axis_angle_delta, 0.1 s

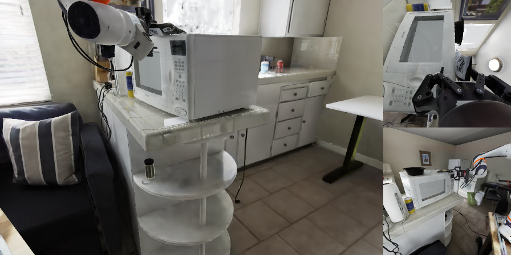R 625 -19 307, 92 38 -4, 4 0 100, 78. Camera 58 -629 276, 73 58 -36, 62 -79 0

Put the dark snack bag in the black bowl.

position: 1.7 -0.2 2.2; rotation: -0.21 -0.82 -0.53 1.9; gripper: 7.8
